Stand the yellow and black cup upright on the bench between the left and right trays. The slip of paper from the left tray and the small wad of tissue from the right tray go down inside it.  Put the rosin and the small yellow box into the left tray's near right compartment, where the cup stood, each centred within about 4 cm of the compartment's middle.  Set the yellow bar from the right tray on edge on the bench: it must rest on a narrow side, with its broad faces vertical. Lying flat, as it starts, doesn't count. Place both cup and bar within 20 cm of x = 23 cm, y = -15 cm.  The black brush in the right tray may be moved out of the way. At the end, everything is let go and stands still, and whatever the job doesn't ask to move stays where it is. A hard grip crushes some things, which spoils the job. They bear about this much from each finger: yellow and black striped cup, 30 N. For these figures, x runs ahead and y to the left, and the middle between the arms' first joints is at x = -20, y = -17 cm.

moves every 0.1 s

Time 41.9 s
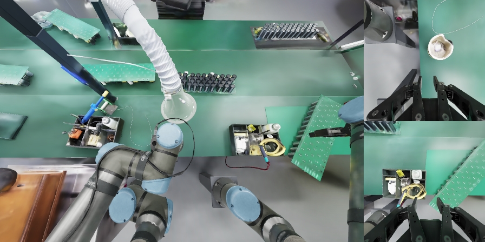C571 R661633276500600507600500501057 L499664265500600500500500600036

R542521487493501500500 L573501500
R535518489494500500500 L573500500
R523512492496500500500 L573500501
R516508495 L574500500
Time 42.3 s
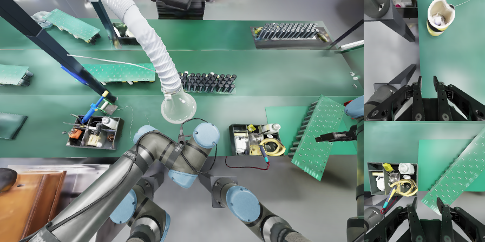C571 R673639272500600501600500500057 L526664265500600500500500600036

R507503498 L573501502
R504501499 L573501504
L572501510500504500500
L572501514500509500500
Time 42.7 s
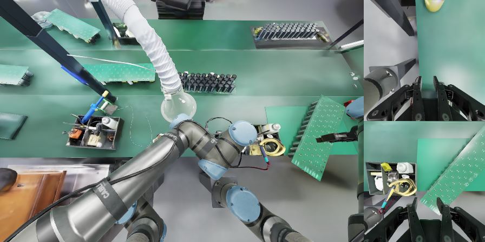C571 R674640272500600500600500500057 L554664268500600500503500600036

L569502521500521500500
L567503525500529501500
L565504531500534501500
L564504534500534500500
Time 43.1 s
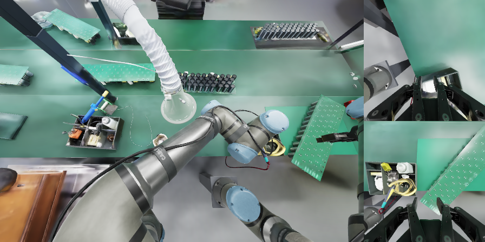C571 R674640272500600500600500500057 L579664278500600500538500592036

L562504536500534500500
L563504536500534500500
L559504533500532501500
L555504531499530500500
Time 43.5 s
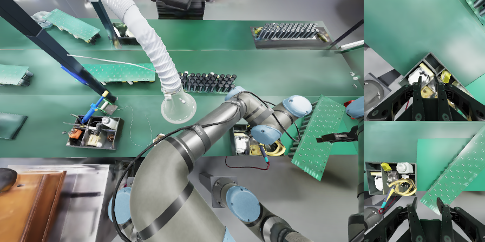C571 R674640272500600500600500500057 L601665291500600500573500568036

L544504525499524500500
L537503521499520500500
L524503513500513501500
L516502508500509500500
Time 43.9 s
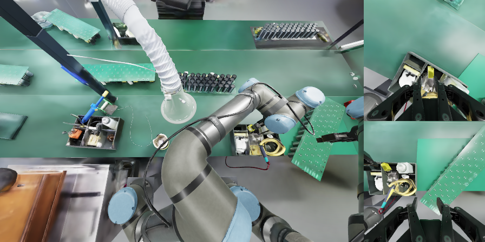C571 R674640272500600500600500500057 L614666298500600500587500549036

L506502503500503500500
L503501500
hold
hold
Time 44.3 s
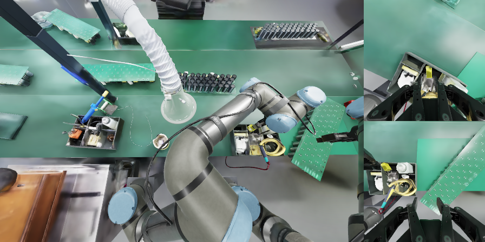C571 R674640272500600500600500500057 L615666299500600500588500548036

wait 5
L501505501
L503510502500499500500
L505519502500497500500
L506524502500496500500
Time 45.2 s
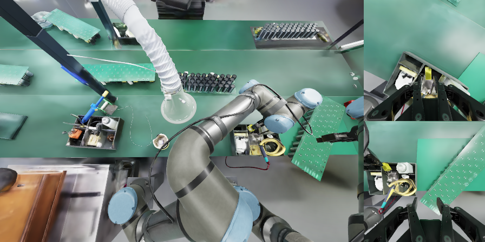C571 R674640272500600500600500500057 L616671299500600500587500550036

L505525501
L502523501
L500517500
L500514500
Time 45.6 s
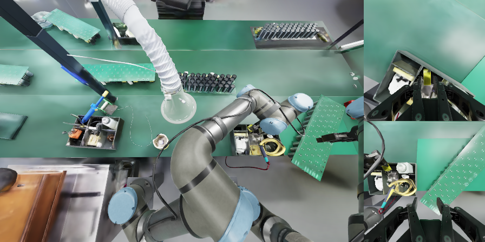C571 R674640272500600500600500500057 L617678300500600500586500551036

L500507500
L500504500
L499500500500500500474
L499500500500500500474
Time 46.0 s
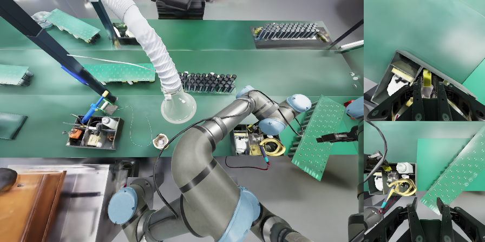C571 R674640272500600500600500500057 L617680300500600500586500551028

L500500500500500500474
L500499500500500500488
L500499500500500500488
L500499500500500500488
hold
L500493500
L500487500
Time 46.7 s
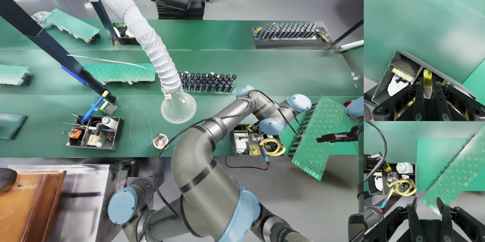C571 R674640272500600500600500500057 L617679299500600500586501551021

L500476500
L500469500
L494468497500498500490
L489472494500496500490
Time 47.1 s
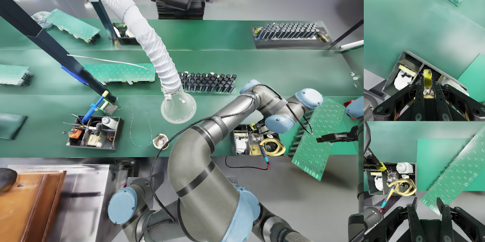C571 R674640272500600500600500500057 L616669299500600500585501552021

L481482489500490500490
L476490487500487500490
L465496480500481500490
L456497476501478500490
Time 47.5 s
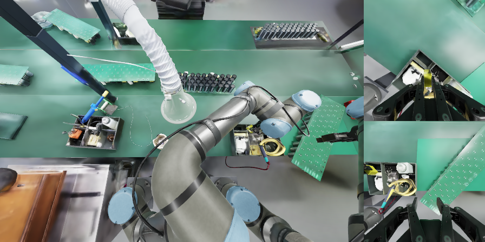C571 R674640272500600500600500500057 L606665293499600499574501567021

L445497469501473500490
L440497467501470500490
L437497464500468499490
L437497464500468499490
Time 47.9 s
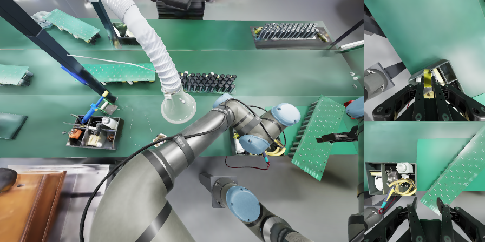C571 R674640272500600500600500500057 L584665280499600500544500590021

L436497466500468499490
L435498468500468500490
L432498474500473500490
L431498477500477500490
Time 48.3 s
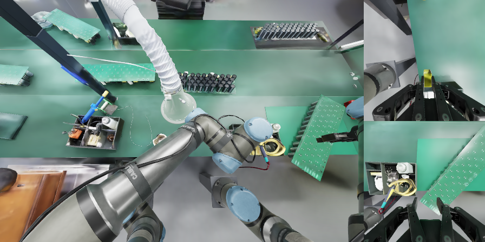C571 R674640272500600500600500500057 L559664269500600500507500600021

L429498485500488500490
L428499489500495500490
L427500495
L427500497
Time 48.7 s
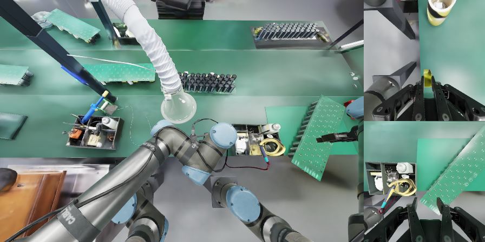C571 R674640272500600500600500500057 L532664265500600500500500600021

L427500499
L426500499
L426500499
L426500500
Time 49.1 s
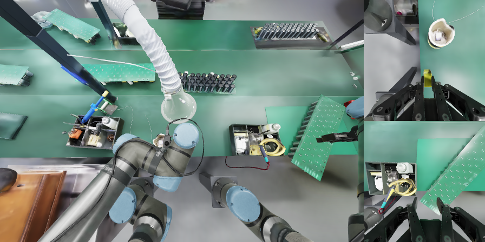C571 R674640272500600500600500500057 L505664265500600500500500600021

L427500500
L427501499
L427500499
L426500499
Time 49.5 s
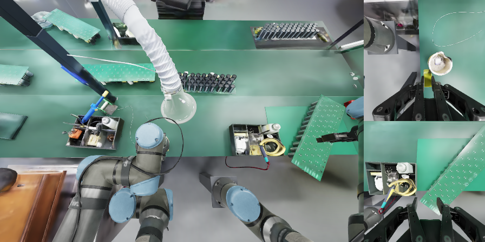C571 R674640272500600500600500500057 L478664265500600500500500600021

L426500499
L426501499
L427501500
L427501501
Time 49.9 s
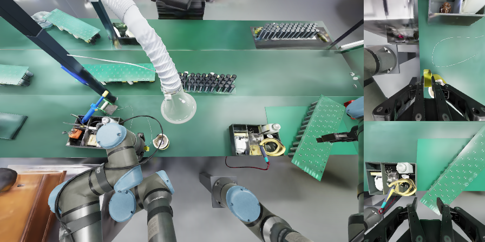C571 R674640272500600500600500500057 L450664265500600500500500600021

L427500504
L427500507500501500490
L427500513
L428500515500502500490
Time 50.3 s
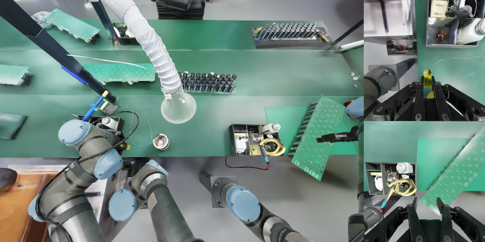C571 R674640272500600500600500500057 L423664269500600500501500600021

L430500517500503500490
L432500517500503500490
L441501515
L449500512500501500490
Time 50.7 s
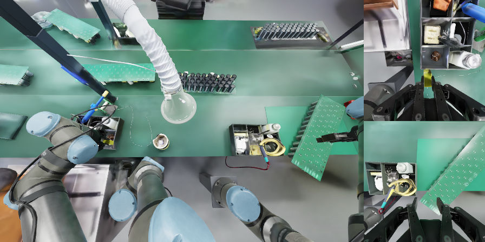C571 R674640272500600500600500500057 L400664275500600500504500600021

L463501509
L471501507
L483508504
L489512502500501500490
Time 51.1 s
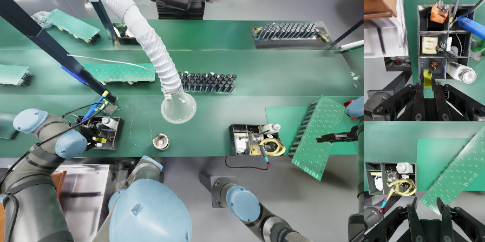C571 R674640272500600500600500500057 L390665277500600500505500600021

L496516501
L498514500
L500509500
L500504500
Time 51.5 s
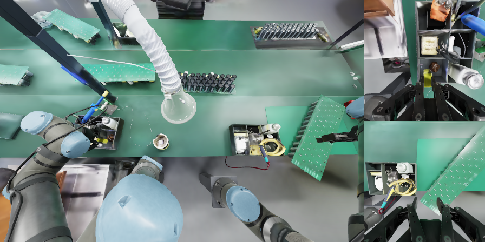C571 R674640272500600500600500500057 L389669277500600500505500600021

hold
hold
L500506500
L500511500
L501523499
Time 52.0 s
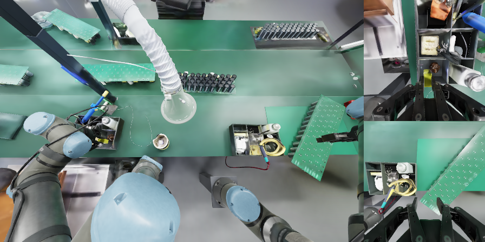C571 R674640272500600500600500500057 L389672277500600500505500600021

L501531499
L501536499
L500534500
L500526500
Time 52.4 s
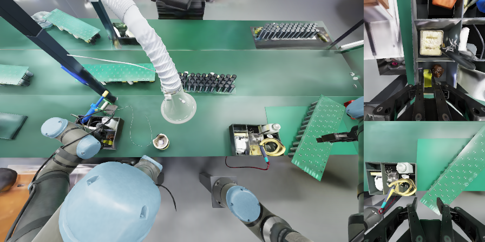C571 R674640272500600500600500500057 L390684277500600500505500600021

L500519500
L500512500
L501511500
L501506500500500500514
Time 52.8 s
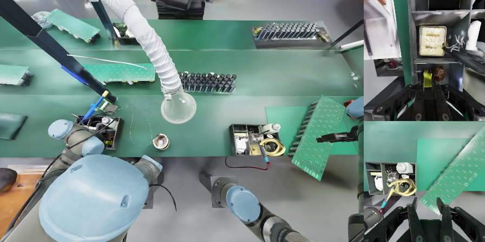C571 R674640272500600500600500500057 L390689277500600500505500600021

L501502500500500500506
L500500500500500500506
hold
hold
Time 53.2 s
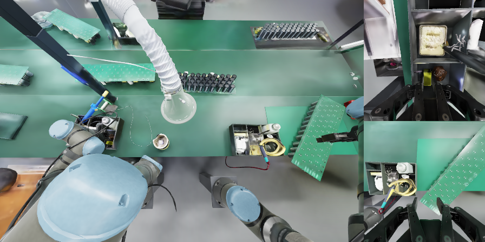C571 R674640272500600500600500500057 L390689277500600500505500600027

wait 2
L500493500
L500487500
L499469500
L499457500
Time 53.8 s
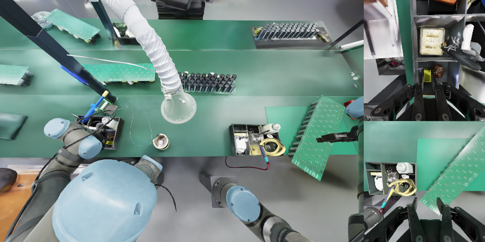C571 R674640272500600500600500500057 L390683277500600500505500600027

L499444500
L499442500
R496503502 L498445500
R492507503501500500500 L497450499
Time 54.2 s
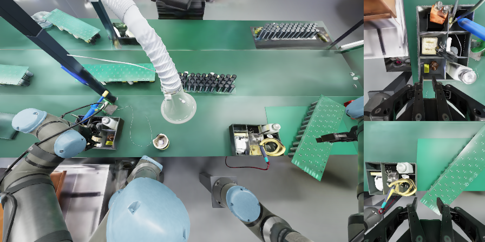C571 R674641272500600500600500500057 L390662277500600500505500600027

R481516507503500500500 L488458496500500500540
R473521509506500500500 L480461494500500500540
R462531513508501500500 L469471491500499500540
R456536515509501500500 L464479489500499500540
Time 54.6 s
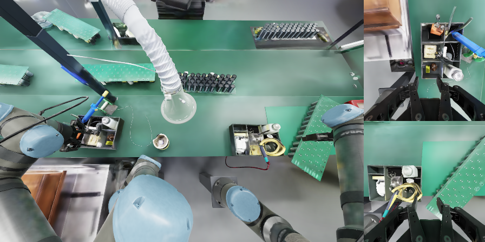C571 R663650276500600508600500499057 L382649275500600500505500600060

R455538516509501500500 L452486485500498500534
R459534515509500499500 L445487482500498500521
R467527511507501499500 L435487479500498500508
R472522509505501500500 L432486478
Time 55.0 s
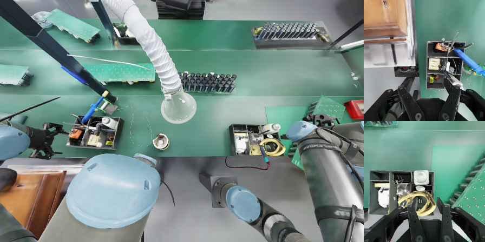C571 R649662281501598518600499498057 L361644268500600500503500600087

R482514506503501500500 L432487479500498500500
R488510505503500500500 L436488480
R495504502 L447490483
R497502501 L456491486500499500500
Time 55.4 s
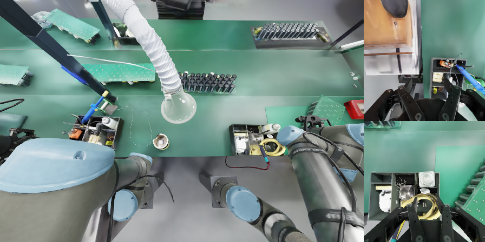C571 R645665282501598521600500498057 L338640262500600500501500600087

L472494491
L481496494
L493499497
L497499498
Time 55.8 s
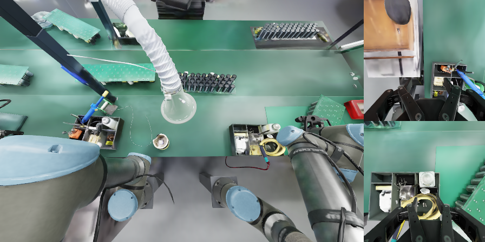C571 R645665282501598521600500498057 L332639260500600500500500600087

hold
hold
R499505502
R499510503
R498522506
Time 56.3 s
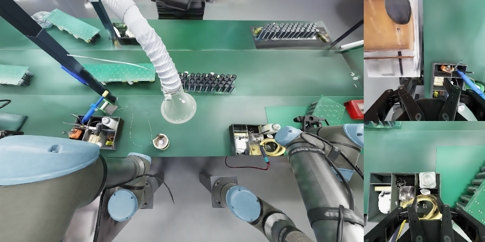C571 R644668283501598521600500498057 L332639260500600500500500600087

R497530507
R497532507
R499528506
R500522504
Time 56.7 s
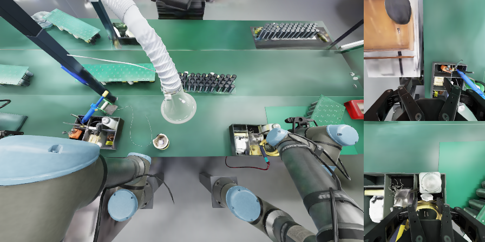C571 R644678285501598521600500498057 L332639260500600500500500600087

R501518503
R500513502
R500511502
R500507501499500500460
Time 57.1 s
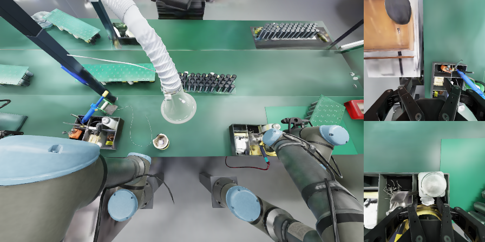C571 R644683286501598521600500498055 L332639260500600500500500600087

R501503500499500500460
R501500500500500500462
R501500500500500500478
R501500501500500500483
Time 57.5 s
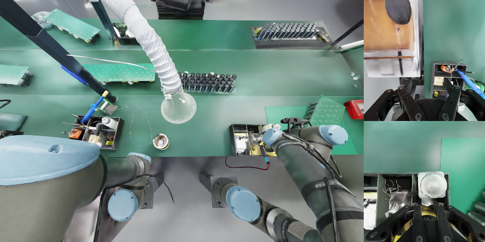C571 R644683286501598521600500498033 L332639260500600500500500600087

R500500500500500500483
R501500500500500500483
hold
hold
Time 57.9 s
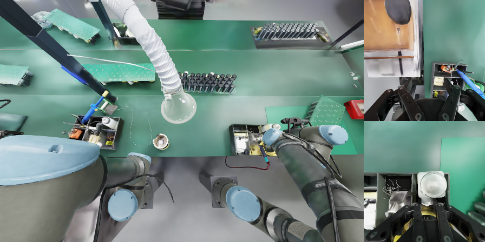C571 R644683286501598520600500498033 L332639260500600500500500600087

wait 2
R500494499
R500487498
R500471494
R500460492
